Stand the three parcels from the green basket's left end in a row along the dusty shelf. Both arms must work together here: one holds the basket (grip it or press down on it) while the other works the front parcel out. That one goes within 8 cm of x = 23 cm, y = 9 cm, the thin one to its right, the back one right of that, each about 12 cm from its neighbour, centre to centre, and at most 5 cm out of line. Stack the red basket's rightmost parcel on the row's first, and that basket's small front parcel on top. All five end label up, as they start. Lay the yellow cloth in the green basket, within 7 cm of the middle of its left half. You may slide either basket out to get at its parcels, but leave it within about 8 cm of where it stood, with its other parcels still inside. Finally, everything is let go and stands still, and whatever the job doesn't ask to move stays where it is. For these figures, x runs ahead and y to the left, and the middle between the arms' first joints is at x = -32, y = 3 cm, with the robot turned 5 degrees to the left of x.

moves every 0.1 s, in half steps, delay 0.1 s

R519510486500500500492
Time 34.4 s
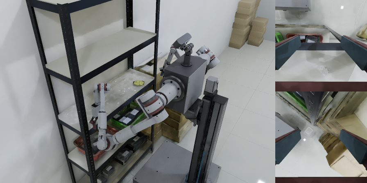C534 R553794727478596515494483598079e625784720 L433788561496600500443498418079e449770503

R534520468498498501492
R539548445495492496479
R537570429493488493484
R503586429484474482473
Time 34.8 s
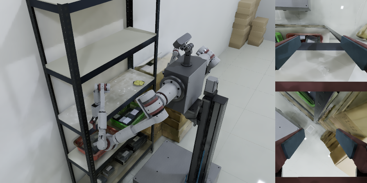C534 R560802720480597513491485598061e633787715 L433788561496600500443498418079e449770503

R469596433477462472482
R438588438496460488487
R424584442515458504500
R419582442521460509500
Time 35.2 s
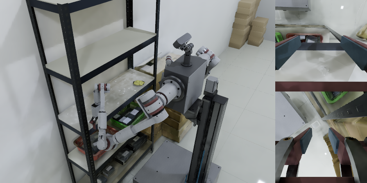C534 R553821708490599505464491593037e632790710 L433788561496600500443498418079e449770503

R413578444522462514500
R412576443522462514500
R410576444524462512500
R407578446525458514500
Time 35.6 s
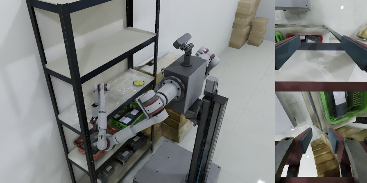C534 R535839697477596519440471575036e631793705 L433788561496600500443498418079e449770503

R409578449526456516500
R425578468520470510500
R442578485509484506500
R460560496504494502500
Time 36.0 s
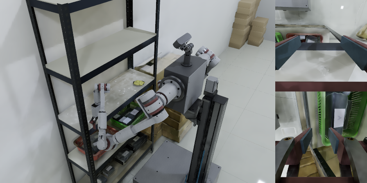C534 R518857691463589527428454552036e628795701 L433788561496600500443498418079e449770503

R476540500
R484518494
R493502493
R494496492
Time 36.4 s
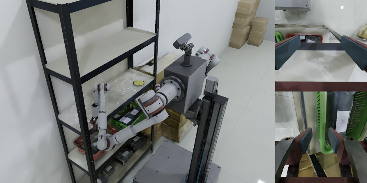C534 R514865692463588528427453550036e626796700 L433788561496600500443498418079e449770503

R494496492
R493496493
R493496493
R496498495
R498498497
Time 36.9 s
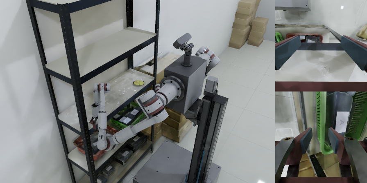C534 R513865692463588528427453550036e625796700 L433788561496600500443498418079e449770503

hold
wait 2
R489514508497498500500 L518508487
R478528514 L536516474
R479530515 L562528480499494498500
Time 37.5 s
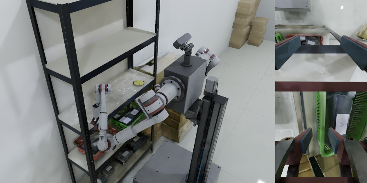C534 R511866692462589526427454550036e624796700 L435790559496600500443498418079e451772502

R479530512 L581540489500486497500
R484530512 L579546524501468494500
R487528509 L574546555501452492500
R495516504500500500464 L571546575503450490500
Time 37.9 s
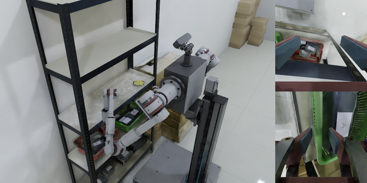C534 R507873695462589526427454550036e622796700 L450797561499600500461499408079e461781504

R499504498500500500464 L570546583501450492500e574548582
R500500500500500500477 L569546586500450490500e580544583
R500498500500500500486 L570546587502450489500
R500500500500500500486 L571548589503450490500
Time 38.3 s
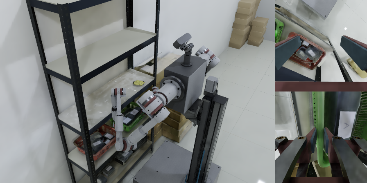C534 R507874696462589526427454550014e621796699 L465807578505600502501502400079e476790520

R499500498500500500486 L572548586501452492500
R518500487500498500490 L573550585501452492500
R537500473500494500490 L573554585501450492500
R549500465500492500490 L570554580505452487500
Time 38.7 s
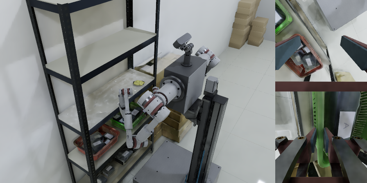C534 R509874693462589526426454549014e623796699 L479818597510599506541502409079e492795530

R556500462500492500490 L568554577510454483500
R558502461500490500490 L566556571518462477500
R558502461500490500490 L565558567529466472500
R559502462502492499490 L566562564531466471500e572518436
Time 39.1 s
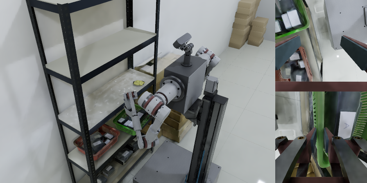C534 R521874684460589523423454544014e634796699 L493830615520595523568504427079e510799530

R558502461500492500490 L564566562529466472500e569512431
R557502459500490500490 L559576558529466472500
R560500460500490497490 L561584557529466469500
R558500461499490498490e555496480 L546584541514482482500
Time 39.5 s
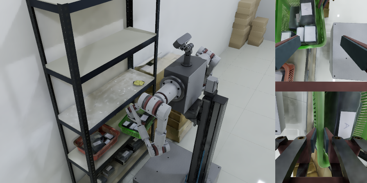C534 R533874676459589520420454539014e645795698 L505845631528580552586503449079e526801518

R556502462500490500490e560496477 L535582529e496500488
R548504468500494500490 L519558523e473502490
R532500477500494500490 L508544511
R516500488 L504522505
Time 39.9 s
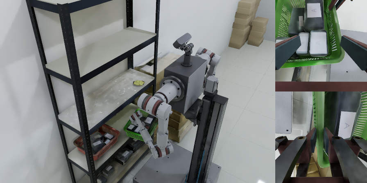C534 R543874668458589517418454535014e655794695 L513859637530577557588500453079e531801515

R503500498 L503504500
hold
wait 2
L505518504
L512534506
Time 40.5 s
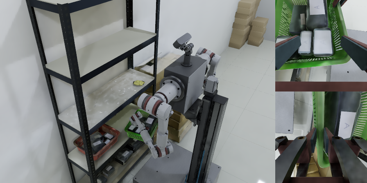C534 R545874667458589517418454534014e656794695 L512862638530577556588500453079e530801515

L516540508
L514540509e482502496
L510536507e474502494
L505530506
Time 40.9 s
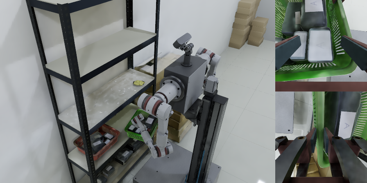C534 R545874667458589517418454534014e656794695 L516869640530576557588500453079e530801515

L505520506
L504514505
L500506503500500500460e487500495
L498500501500500500460e485500493
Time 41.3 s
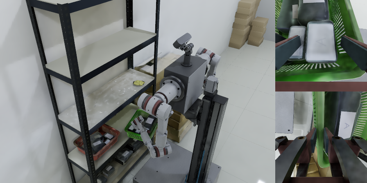C534 R545874667458589517418454534014e656794695 L516874641530577556588500453074e528801516

L500500500500500500460
L500502500500500500460
L500500500500500500460
L500500500500500500460
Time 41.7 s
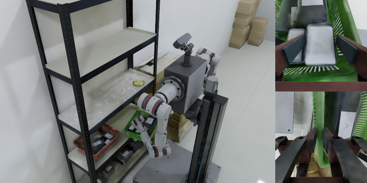C534 R545874667458589517418454534014e656794695 L517874641531577556588500452064e526801516

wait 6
L500476500
L500450500
L500426500
L500410500
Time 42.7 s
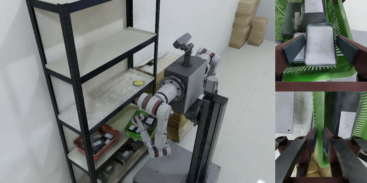C534 R545874667458589517418454534014e656794695 L517866641531577556588500453064e526801515

L500404500e483500497
L500402500e478500501
L495392489506516498490
L493380483511530492490
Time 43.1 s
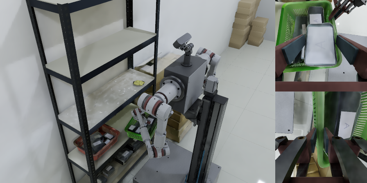C534 R545874667458589517418454534014e656794695 L517846640533576556587499450064e522801515

L485380479513532491490
L484378477513534491490
L484378477513534491490
L482378481514532492490
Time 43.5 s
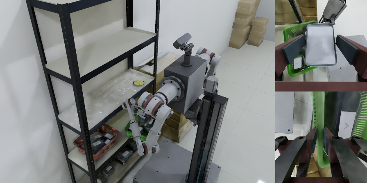C534 R545874667458589517418454534014e656794695 L516820634553568551571497430064e507800521

L481380484501510502490
L479378488490486510490
L482378488486476515490
L483376493486470518490
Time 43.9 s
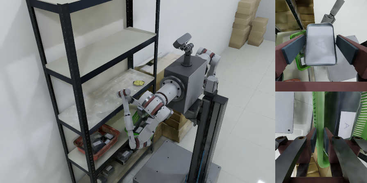C534 R545874667458589517418454534014e656794695 L511794630552571548571496429064e493794533

L477378502482466520490
L468382511479462522490
L460404526487458517490e435414606
L452426537494454512490e442426566
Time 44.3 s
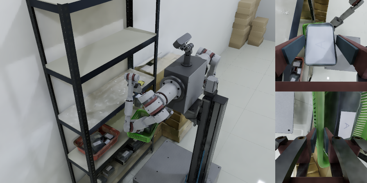C534 R545874667458589517418454534014e656794695 L505769631528584548588498453064e483782556

L445452537499450508490
L448466545508448504490
L445480547508448501490e477478509
L440486550507446503490e471474508
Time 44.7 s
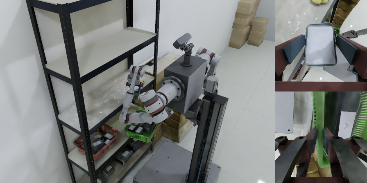C534 R545874667458589517418454534014e656794695 L494759640504584555600501491064e476772565

L431494555505446504490
L430498560507446503490
L432500559507446503490
L433502558507446503490e489470523
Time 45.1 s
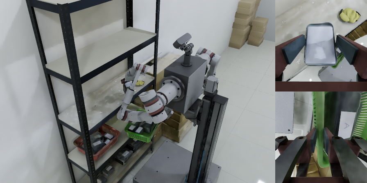C534 R545874667458589517418454534014e656794695 L478758652478581555594502535064e473767568

L433504561507448503490e483462524
L427502563505448504490
L443518548504456502490
L466532532504468502490
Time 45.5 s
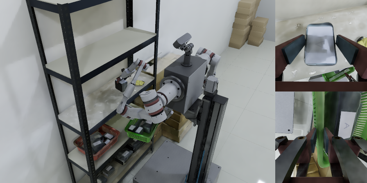C534 R545874667458589517418454534014e656794695 L463759665456578545572501569064e472761574

L485534513503484500490e484492494
L498532504e470492482
L494526499
L499524498
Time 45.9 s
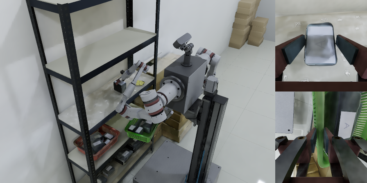C534 R545874667458589517418454534014e656794695 L460766668451577542565500576064e471760574

L502514499500500500515
L500504500500500500515e489492498
L500500500500500500513e488490501
L499498498498500501505
